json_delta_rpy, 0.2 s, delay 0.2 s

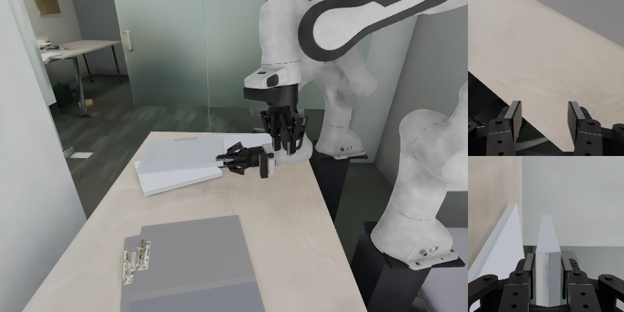R 520 -13 114, 99 7 -9, 9 0 100, 19. L 359 243 311, -10 14 -99, 56 -81 -17, 40. Camera 508 851 636, -3 -86 -50, -100 4 0

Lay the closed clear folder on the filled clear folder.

{"right": {"position": {"x": 19.2, "y": -8.4, "z": -7.6}, "rotation": {"roll": 0.0, "pitch": 1.2, "yaw": -0.7}, "grip": 0.00}}
